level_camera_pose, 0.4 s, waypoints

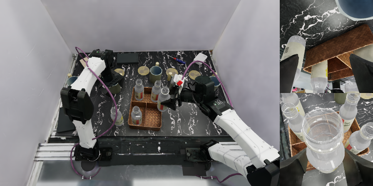R 120 618 335, -89 33 31, 33 0 94, 59. L -152 709 432, 0 100 -2, 65 2 76, 90. Camera 853, -1 86 50, 100 1 0
R530655334411533531533500594059 L462677358500600498565502576090

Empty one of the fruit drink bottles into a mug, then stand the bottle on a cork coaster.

R545651342416540537536488593019 L462677358499600498565502576091
